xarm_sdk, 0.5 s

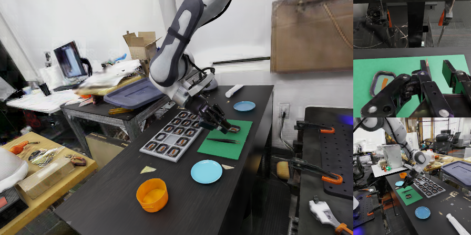R 427 -3 70, -77 3 -64, 4 100 0, 28. Camera 225 530 450, 54 -70 -47, -84 -50 -22
arm.set_servo_cartesian([426.9, -3.4, 69.6, -179.8, -50.1, 177.6])
arm.set_gripper_position(270)

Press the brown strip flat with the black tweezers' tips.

arm.set_servo_cartesian([438.9, -3.0, 40.3, -180.2, -54.1, 179.3])
arm.set_gripper_position(272)
